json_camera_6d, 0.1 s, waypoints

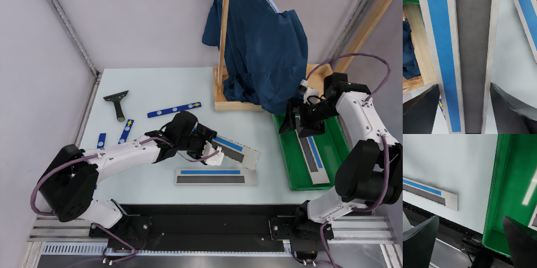R 316 -8 810, -41 23 88, 91 14 39, 88. L 32 28 833, 77 11 63, -28 94 18, 63. Camera 858, -2 -51 -86
{"right": {"position": [0.316, -0.008, 0.810], "rotation": [0.038, -0.964, 0.264, 0.911, 0.142, 0.387], "gripper": 0.088}, "left": {"position": [0.032, 0.028, 0.833], "rotation": [0.571, 0.310, -0.760, -0.278, 0.944, 0.177], "gripper": 0.063}}

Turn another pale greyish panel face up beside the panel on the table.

{"right": {"position": [0.364, -0.001, 0.822], "rotation": [0.009, -0.961, 0.277, 0.978, 0.067, 0.199], "gripper": 0.088}, "left": {"position": [0.032, 0.035, 0.847], "rotation": [0.704, 0.170, -0.690, -0.253, 0.967, -0.020], "gripper": 0.023}}
